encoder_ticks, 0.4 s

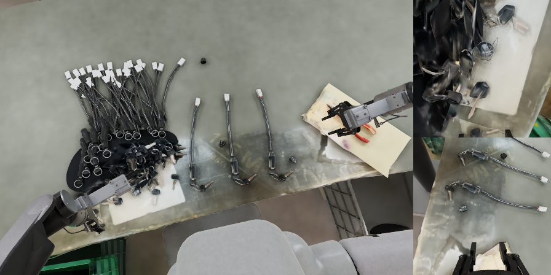R joints 54 99 -60 -97 37 -14 80, 316 -367 148, 8 55 -83, 98 10 17, 35. L joints -24 98 47 -130 -21 49 -53, 249 343 22, 2 0 -100, -95 -32 -2, 64. Camera 119 39 997, 28 -7 -96, -25 -97 0
2658,3172,1366,941,2466,1886,2954,35,1778,3161,2582,572,1814,2605,1449,64

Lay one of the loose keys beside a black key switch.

2658,3172,1366,941,2466,1886,2954,35,1785,3152,2589,580,1819,2603,1458,63
